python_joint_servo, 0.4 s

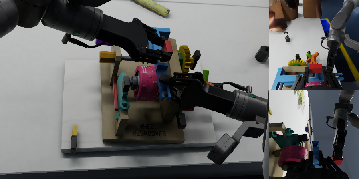R joints 55 58 -95 -102 -31 -14 -28, 407 -17 179, 39 92 -2, 7 -1 100, 12. L joints -87 44 103 -82 -76 0 -53, 446 -8 234, -7 -94 -34, -100 5 6, 31. Camera 2 203 750, 55 -23 -81, -12 -97 19
right.servo_j([0.965, 1.020, -1.655, -1.778, -0.539, -0.246, -0.494])
right.gripper.move(0.012)
left.servo_j([-1.514, 0.762, 1.792, -1.440, -1.325, 0.003, -0.927])
left.gripper.move(0.031)

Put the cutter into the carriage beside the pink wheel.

right.gripper.move(0.000)
left.servo_j([-1.489, 0.754, 1.803, -1.428, -1.309, -0.024, -0.918])
left.gripper.move(0.000)
